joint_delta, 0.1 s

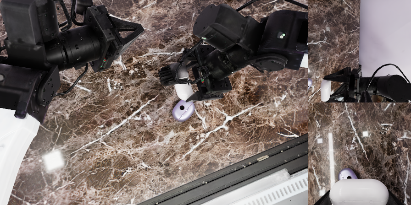R joints 52 105 85 -42 -20 -30, 258 -29 139, 4 56 -83, 99 -12 -4, 68. L joints -31 103 95 -28 44 -63, 356 43 283, 13 -90 -42, 7 -42 91, 0. Camera 135 98 757, 18 -7 -98, -37 -93 0

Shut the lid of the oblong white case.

R546579616323595448459
